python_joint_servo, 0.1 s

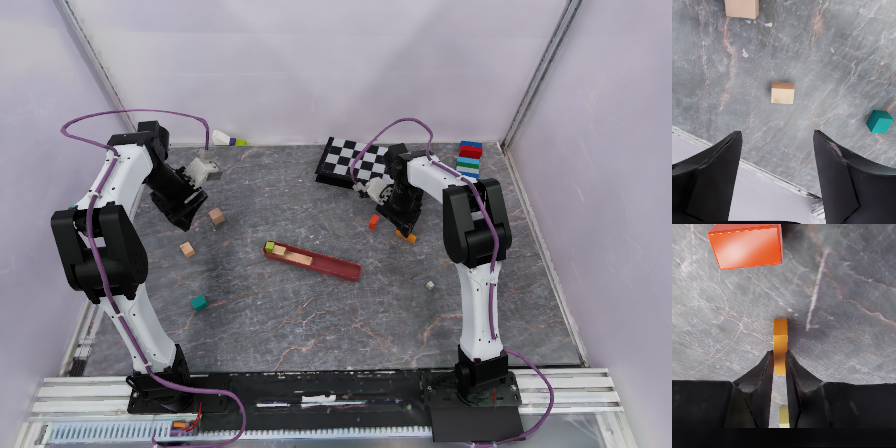R joints 15 126 97 -57 -3 -40, 396 -211 26, 5 7 -100, 82 -57 0, 10. L joints 6 110 96 -68 11 56, 376 341 129, 16 -19 -97, -77 -64 -1, 59. Camera -189 -17 906, 57 -1 -82, -2 -100 0
right.servo_j([0.268, 2.196, 1.685, -0.993, -0.044, -0.697])
right.gripper.move(0.010)
left.servo_j([0.102, 1.913, 1.674, -1.183, 0.194, 0.971])
left.gripper.move(0.059)

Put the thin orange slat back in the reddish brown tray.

right.servo_j([0.278, 2.155, 1.685, -1.001, -0.040, -0.695])
right.gripper.move(0.002)
